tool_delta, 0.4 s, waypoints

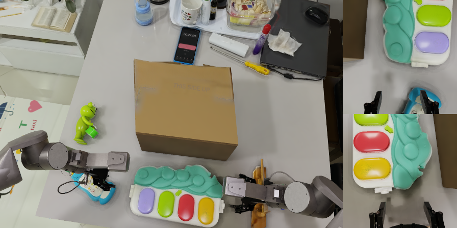R 194 862 115, -41 90 16, 20 -8 98, 70. L -178 853 173, 41 91 0, -5 2 -100, 69. Camera 927, 0 92 40, 100 0 0

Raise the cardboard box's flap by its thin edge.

R507582452485548517501 L490421416524547480501
